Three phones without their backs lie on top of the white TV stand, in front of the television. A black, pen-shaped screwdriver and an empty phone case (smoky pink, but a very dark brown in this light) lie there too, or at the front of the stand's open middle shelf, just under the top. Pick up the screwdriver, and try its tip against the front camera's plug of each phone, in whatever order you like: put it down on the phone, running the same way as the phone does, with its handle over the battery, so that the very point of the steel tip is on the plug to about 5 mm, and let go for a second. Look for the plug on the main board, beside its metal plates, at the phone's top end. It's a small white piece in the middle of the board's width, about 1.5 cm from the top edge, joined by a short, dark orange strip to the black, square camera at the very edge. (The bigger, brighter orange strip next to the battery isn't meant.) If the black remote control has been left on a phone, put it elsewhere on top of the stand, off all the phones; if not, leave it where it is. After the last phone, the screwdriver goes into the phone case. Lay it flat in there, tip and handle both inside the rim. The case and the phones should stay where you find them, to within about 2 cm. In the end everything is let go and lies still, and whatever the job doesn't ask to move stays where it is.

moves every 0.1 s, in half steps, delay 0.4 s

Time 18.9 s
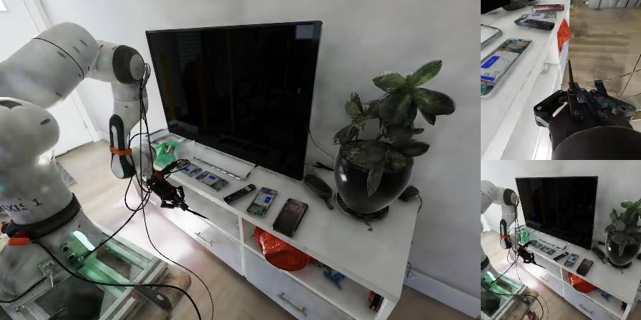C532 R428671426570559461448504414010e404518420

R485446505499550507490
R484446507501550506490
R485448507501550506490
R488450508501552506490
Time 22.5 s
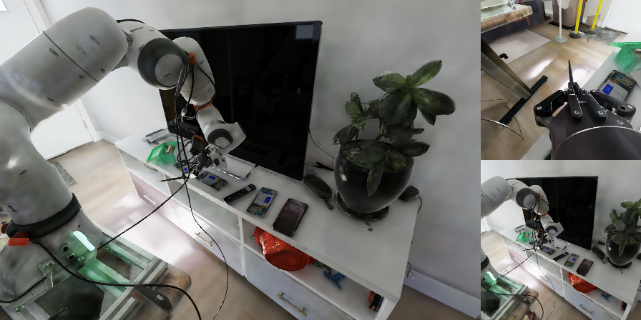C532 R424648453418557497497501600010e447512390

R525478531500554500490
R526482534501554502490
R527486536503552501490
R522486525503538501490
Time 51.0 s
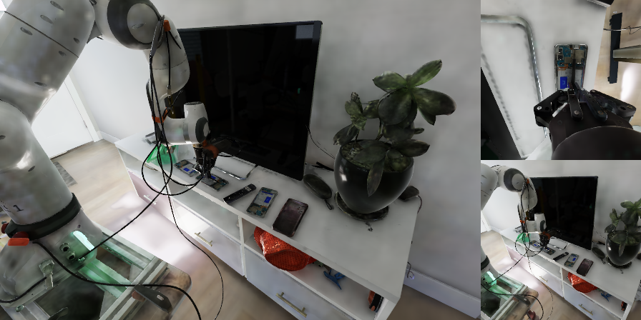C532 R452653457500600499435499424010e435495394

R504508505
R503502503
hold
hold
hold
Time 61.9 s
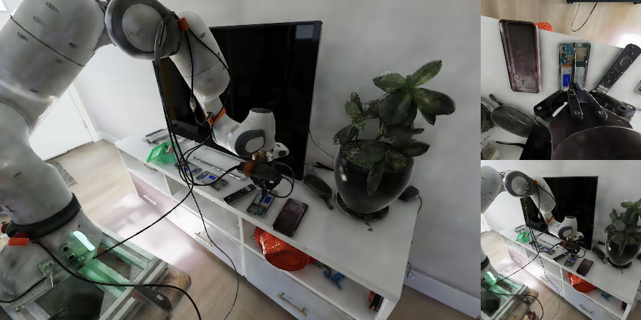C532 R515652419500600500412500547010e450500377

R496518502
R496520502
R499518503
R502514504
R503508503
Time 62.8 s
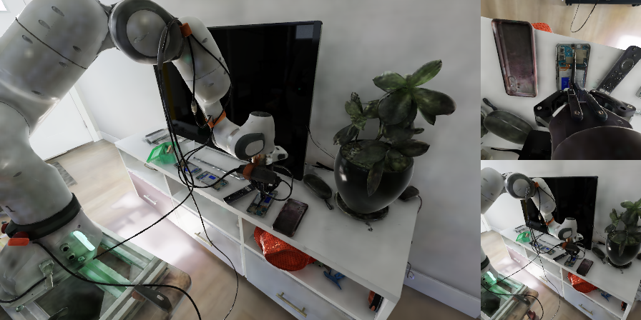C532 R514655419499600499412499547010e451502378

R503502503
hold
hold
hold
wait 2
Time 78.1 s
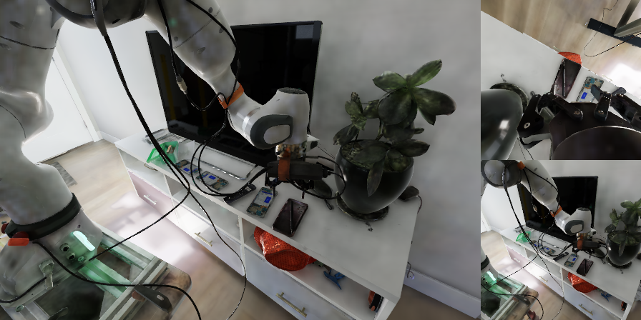C532 R532629387499600500402499520087e450485355

hold
hold
hold
hold
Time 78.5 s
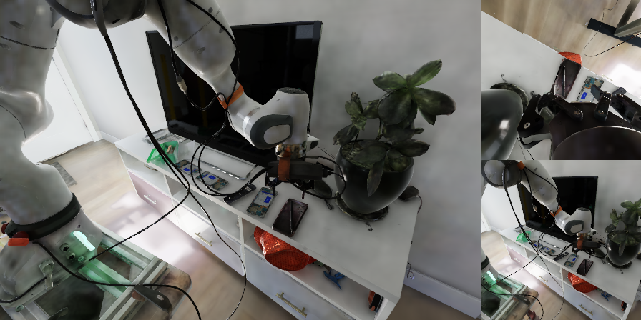C532 R532629387499600500402499520087e450485355

hold
hold
hold
hold
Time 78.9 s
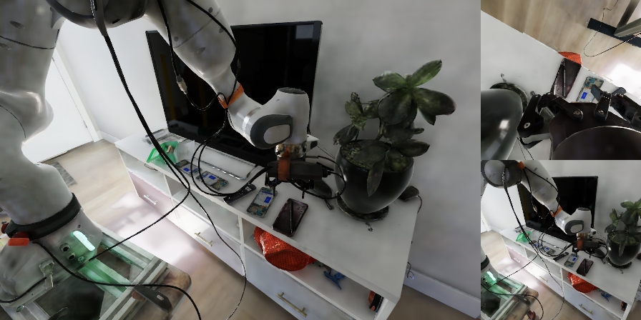C532 R532629387499600500402499520087e450485355

done
